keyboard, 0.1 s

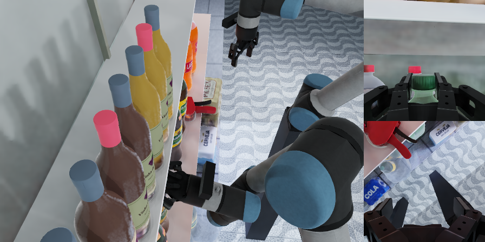R 232 674 955, 2 100 1, 72 -2 69, 85. L -91 642 410, -95 -28 17, 17 0 98, 30. Camera 982, 0 73 68, 100 0 0

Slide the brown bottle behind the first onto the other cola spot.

L> a1 f1 s1 x30
